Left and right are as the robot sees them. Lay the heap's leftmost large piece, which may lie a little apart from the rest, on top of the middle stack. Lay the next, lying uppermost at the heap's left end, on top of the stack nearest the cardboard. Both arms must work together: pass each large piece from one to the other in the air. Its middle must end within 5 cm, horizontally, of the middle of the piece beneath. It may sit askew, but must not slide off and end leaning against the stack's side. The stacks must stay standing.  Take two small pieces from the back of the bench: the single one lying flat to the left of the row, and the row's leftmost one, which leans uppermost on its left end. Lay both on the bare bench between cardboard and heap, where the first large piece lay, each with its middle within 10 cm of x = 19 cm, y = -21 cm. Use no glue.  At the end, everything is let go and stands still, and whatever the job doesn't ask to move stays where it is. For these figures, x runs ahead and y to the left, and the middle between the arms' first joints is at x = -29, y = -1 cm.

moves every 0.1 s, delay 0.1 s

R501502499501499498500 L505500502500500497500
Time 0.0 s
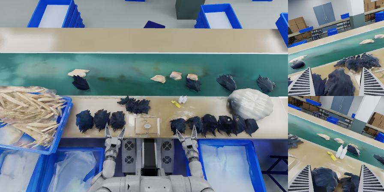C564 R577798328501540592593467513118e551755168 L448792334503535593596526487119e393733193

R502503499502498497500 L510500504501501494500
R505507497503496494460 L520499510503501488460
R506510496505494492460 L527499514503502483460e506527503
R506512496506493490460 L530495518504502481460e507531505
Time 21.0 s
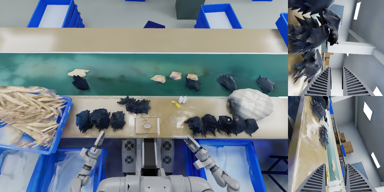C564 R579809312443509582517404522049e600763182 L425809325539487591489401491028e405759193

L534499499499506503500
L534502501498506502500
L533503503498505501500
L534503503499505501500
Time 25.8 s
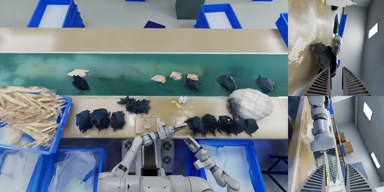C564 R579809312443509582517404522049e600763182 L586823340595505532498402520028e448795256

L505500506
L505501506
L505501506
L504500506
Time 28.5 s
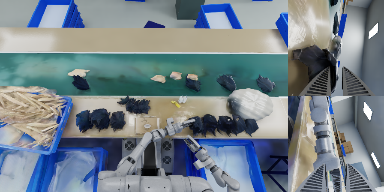C564 R579809312443509582517404522049e600763182 L604824347594505532498402520019e461791269

L499500502500500500491
L499501500500500500492
L500501499500500500492
L500496499
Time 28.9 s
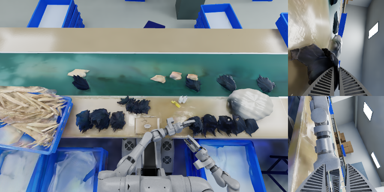C564 R579809312443509582517404522049e600763182 L604823347595505532498402519010e460791270

L500490499
L500478500
L499469499
Re504496500 L495465497500500496492
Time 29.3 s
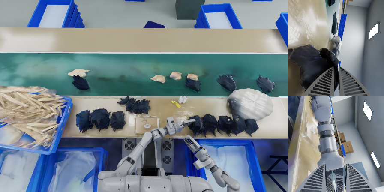C564 R579809312443509582517404522049e600763182 L603818348594506533499402519010e460792267

Re504496500 L491465496500499494492
L485471496500498492492
L481473496500498491492
L474484496499498493492
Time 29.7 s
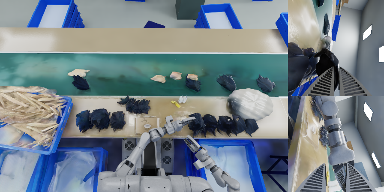C564 R579809312443509582516404522049e601763182 L598806349593498536490402519009e457794261

L469490497498498494492
L466496497497498495492
L466498497497499495492
L466499496497499495492
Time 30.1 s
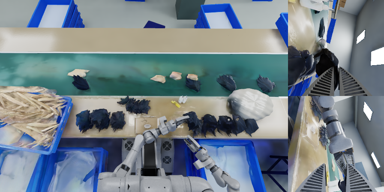C564 R579809312443509582517404522049e601763182 L585802350591492540482404522009e451796254

L466498497498498495492
L466498496498498495492
L466498497497499495492
R496499503501498500500 L466498497497499496492
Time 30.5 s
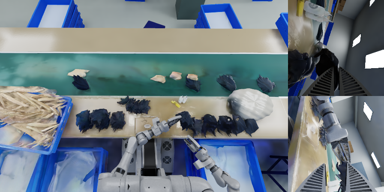C564 R579809312443509582517404522049e601763182 L570802351589488544475406524009e444796249

R492498507502497501500 L466498497497498496492
R483497514504494502500 L466499497497498495492
R476497518505492504500 L466499497497498495492
R474494522506491504500 L466498498498498496492
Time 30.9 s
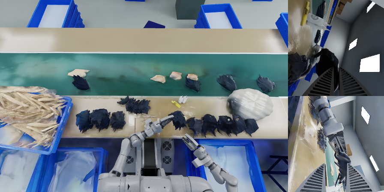C564 R574808316438504579519404519049e603766187 L555802352587485548469409527009e437795244

R473493524507490504500 L467498497498499496492
R473493525507490504500 L466497497498499495492
R474492526507491504500e512516543 L466499498497498495492
R474492526507491504500e512514544 L466499498497498495492
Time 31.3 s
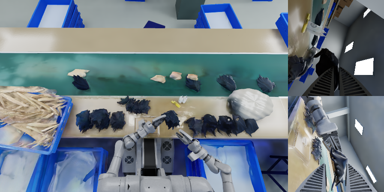C564 R563806324429493570524404514049e606775201 L541802353584482551463412529009e431794240

R477494527508491502500 L466499498497498495492
R478488527507492502500 L465499498497498495492
R478483525505494502500 L467499498497498496492
R487489515503497501500e506501518 L481499498
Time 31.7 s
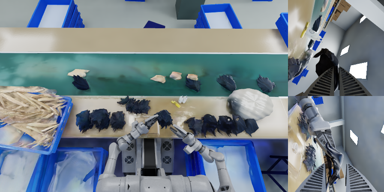C564 R552803334422484560527404509049e608781216 L526802353580479556456416531009e426792237

R492490510e508496508 L485497498499500498492
R494490510 L482492498
R491491507 L481493499499500498492
R494495504 L490495498
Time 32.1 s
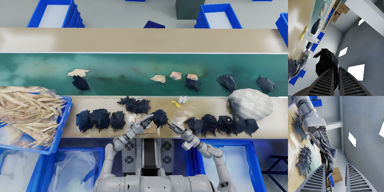C564 R549799338421482559528404507049e610781220 L518801354579478557454418533009e422790235

R497498502 L493493497
R498499502 L493490498
Re506496503 L493490498
Re506496503 L495492498
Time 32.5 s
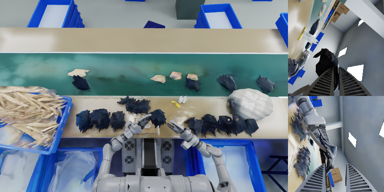C564 R547798339421482559528404507049e610780220 L514799354579478557453418533009e420789235

L496493499
R500500501 L496494499
R500499501 L496494500
L498495499
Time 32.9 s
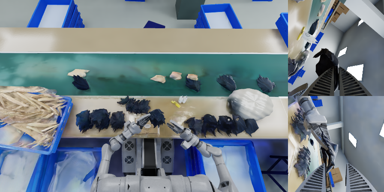C564 R547798339421482559527404507049e611779220 L512797354579478557453418533009e419789234

L498495500
L497494500
L497495500
L499497500
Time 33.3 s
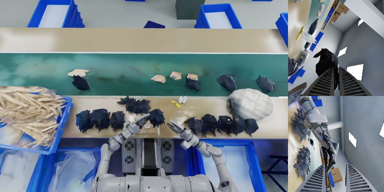C564 R547798339421482559527404507049e611779220 L511796354579478557453418533009e418788234

L500497500
L500497500
L500497500
hold
hold
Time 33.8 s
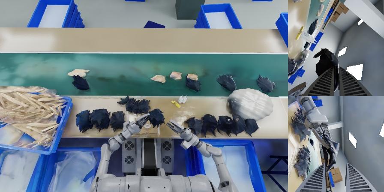C564 R547797339421482558527404507049e611780220 L511796354579478557453418533009e418788234

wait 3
R495500503
R491500506500499501500
R483498512499499502500
R479497517
R484497512
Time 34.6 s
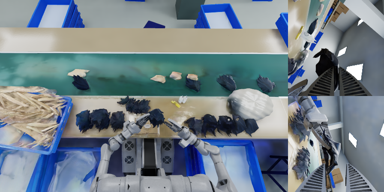C564 R542798343420482558528404509049e610781223 L511795354579478557453418533009e418788234

R487496510500500501500
R486497510
R486497510
R490497507
